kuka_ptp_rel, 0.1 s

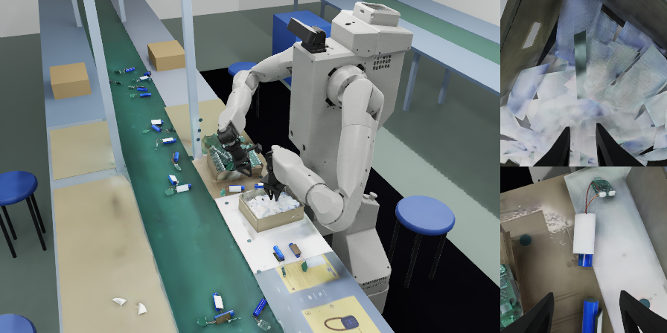R joints -35 -53 67 118 13 15 90, 302 -131 99, -43 14 -89, 29 96 1, 54. L joints 44 45 -91 -128 -44 34 84, 257 54 72, 0 1 -100, -62 79 1, 21. Camera 895 1496 1310, -28 -77 -56, -94 34 0

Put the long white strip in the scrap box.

R: GRIP(55.2)
L: PTP_REL {A1 0.63, A2 0.14, A3 0.50, A4 -1.17, A5 0.23, A6 0.28, A7 1.21}
L: GRIP(22.4)
